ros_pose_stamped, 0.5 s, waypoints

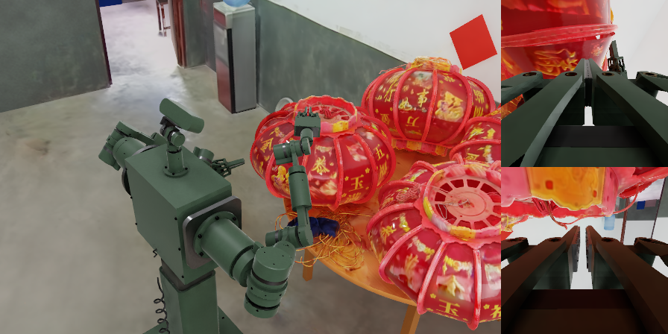R 734 158 449, 71 69 -12, -70 71 -1, 7. L 522 321 209, 72 -58 38, -36 15 92, 0. Base. Head 0 34. Camera -455 -984 1298, 51 65 -56, 79 -62 0
right_pose: {position: {x: 0.7341, y: 0.1583, z: 0.4490}, orientation: {x: -0.285, y: 0.694, z: 0.248, w: 0.613}}
right_gripper: {position: 0.0068}
left_pose: {position: {x: 0.5223, y: 0.3211, z: 0.2088}, orientation: {x: 0.516, y: 0.212, z: 0.397, w: 0.729}}
left_gripper: {position: 0.0000}
base: {forward: 0.0000, left: 0.0000, turn_left: 0.000}
head: {pan: 0.000, tilt: 0.589}

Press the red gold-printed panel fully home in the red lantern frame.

right_pose: {position: {x: 0.7340, y: 0.1584, z: 0.4494}, orientation: {x: -0.286, y: 0.693, z: 0.247, w: 0.613}}
right_gripper: {position: 0.0061}
left_pose: {position: {x: 0.5557, y: 0.3752, z: 0.2072}, orientation: {x: 0.529, y: 0.186, z: 0.356, w: 0.747}}
head: {pan: 0.001, tilt: 0.589}
